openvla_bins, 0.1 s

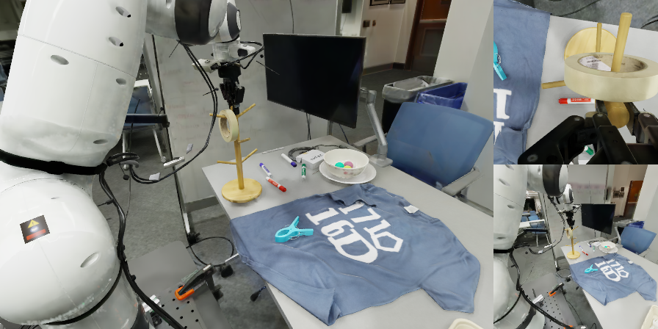R -43 -188 921, 10 88 47, -51 -36 78, 24. Camera 619, -7 -87 -48

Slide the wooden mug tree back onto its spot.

128 128 128 128 130 129 1
